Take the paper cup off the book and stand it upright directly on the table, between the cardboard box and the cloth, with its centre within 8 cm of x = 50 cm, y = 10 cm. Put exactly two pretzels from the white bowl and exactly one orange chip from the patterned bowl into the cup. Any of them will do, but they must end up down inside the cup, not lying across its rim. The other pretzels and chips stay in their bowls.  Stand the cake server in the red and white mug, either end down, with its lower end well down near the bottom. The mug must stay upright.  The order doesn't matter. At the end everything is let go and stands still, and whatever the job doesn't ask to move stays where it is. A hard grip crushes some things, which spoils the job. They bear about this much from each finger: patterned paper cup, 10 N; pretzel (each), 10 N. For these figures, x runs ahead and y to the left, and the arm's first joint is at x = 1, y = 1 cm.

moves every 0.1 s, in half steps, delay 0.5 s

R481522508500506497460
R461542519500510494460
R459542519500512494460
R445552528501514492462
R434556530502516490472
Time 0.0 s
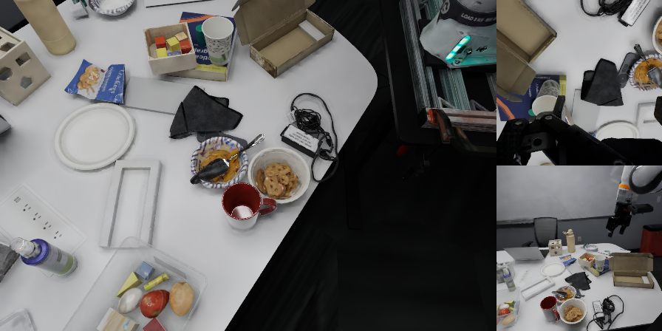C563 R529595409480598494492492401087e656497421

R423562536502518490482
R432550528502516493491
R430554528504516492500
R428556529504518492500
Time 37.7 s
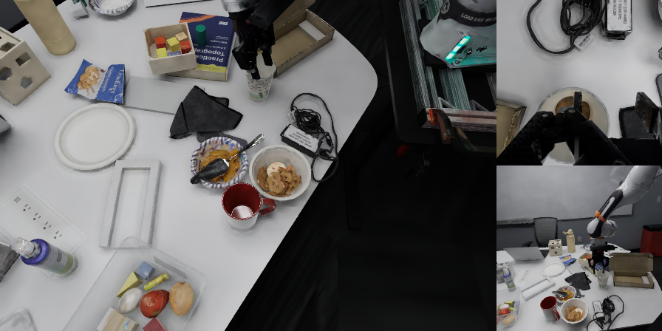C563 R510659397528593475446494416057e578517427

R527496433502452524500
R527496433502452524500
R528496434502450524500
R527496436505450525500
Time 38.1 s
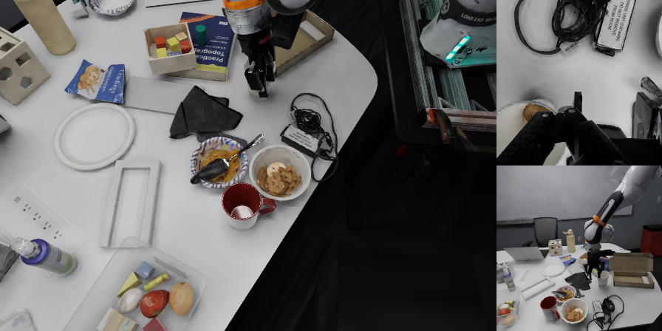C563 R512661386524595482470489405057e579516422

R527498430504452526500
R526502423502452524500
R528512419501458520500
R527522417501464517500
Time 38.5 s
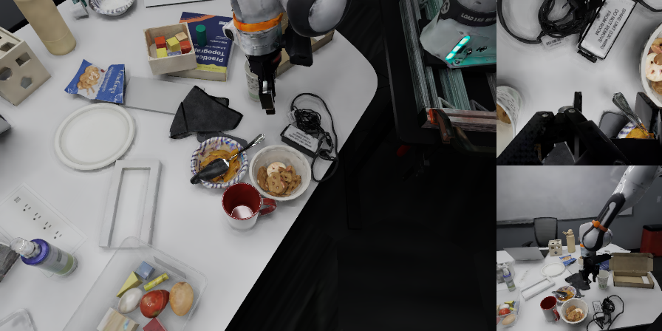C563 R515662373517598487498487401057e580516417

R522532418502472514500
R518542425501482510500
R513544434501492507500
R503542442
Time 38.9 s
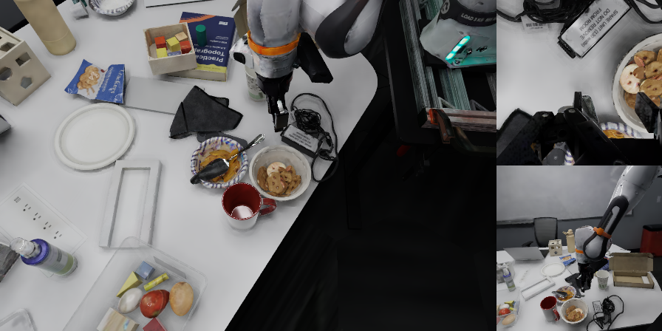C563 R517664363509599491521489403057e580516412

R500536450
R498530457
R497518471
R496518480
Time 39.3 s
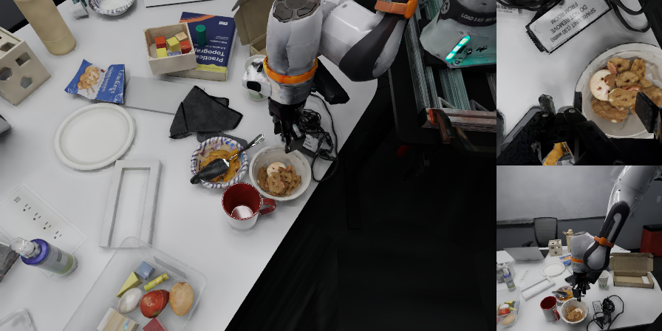C563 R521668350505600492536491407057e579519406

R494518487
R495520488
R498520488
R500520487
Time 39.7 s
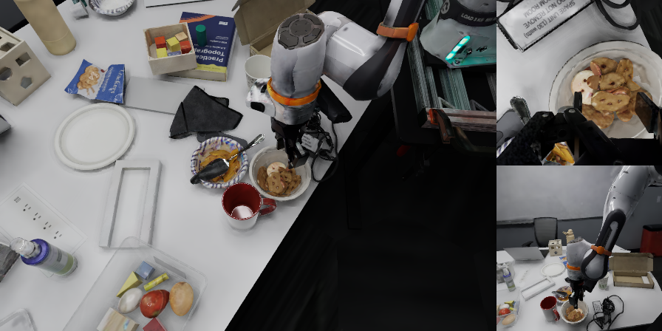C563 R522673344505600492537491408057e577523402

R498520486
R498518486
R498512488
R498506491
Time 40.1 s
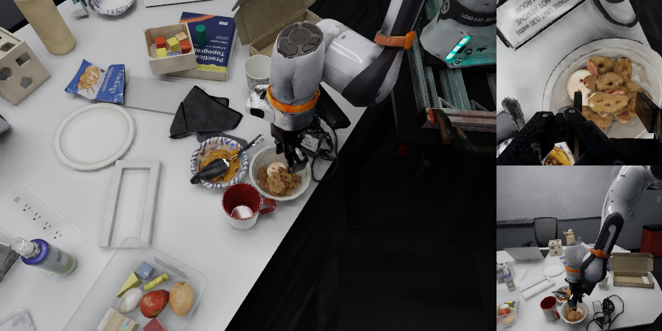C563 R522676343505600492537491408057e576525400

R496502493
R498500494
R498500494
R500500494
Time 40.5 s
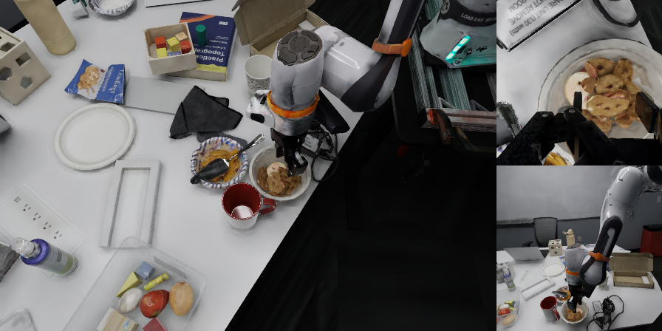C563 R522678342505600492537491408057e575527399

hold
hold
hold
hold
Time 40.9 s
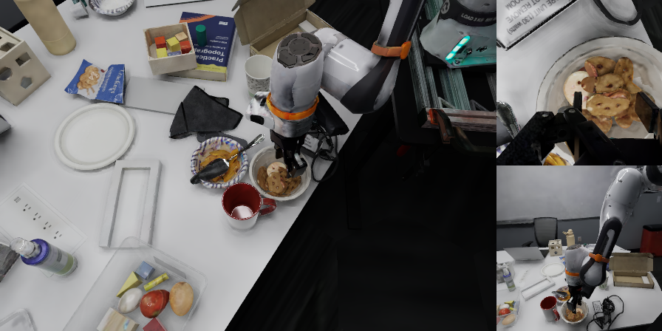C563 R522678341504600492536491407057e574527399

hold
hold
hold
hold
